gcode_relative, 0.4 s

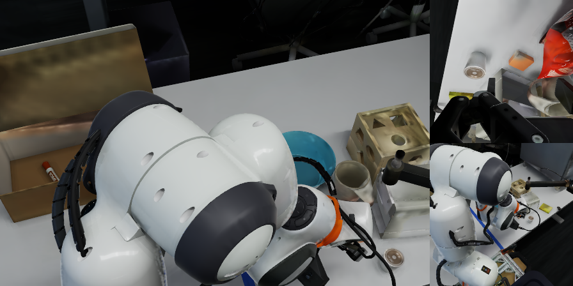R 182 -450 148, 19 -49 -85, 93 36 0, 70. Camera -249 -48 1129, 59 -18 -79, -29 -96 0

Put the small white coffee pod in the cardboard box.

G91 G1 X-27.5 Y-62.4 Z-46.5 A2.3 B0.7 C-1.5 S70.3
